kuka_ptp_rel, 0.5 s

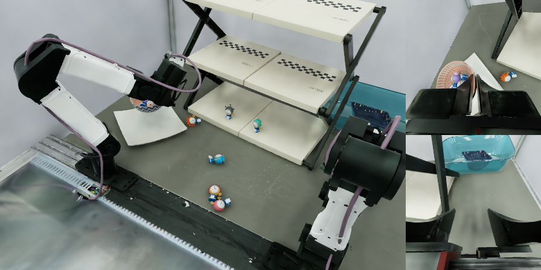R joints -3 79 7 60 -4 4, 333 -310 77, 97 1 -23, -1 -100 -9, 86. L joints -29 64 29 -4 -53 -16, 294 292 124, 79 47 -39, 40 -88 -27, 7. Camera -395 -261 700, 65 38 -65, 51 -86 0

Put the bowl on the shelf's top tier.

L: PTP_REL {A1 -4.79, A2 -3.75, A3 22.16, A4 -20.18, A5 6.11, A6 7.67}
L: GRIP(0.0)
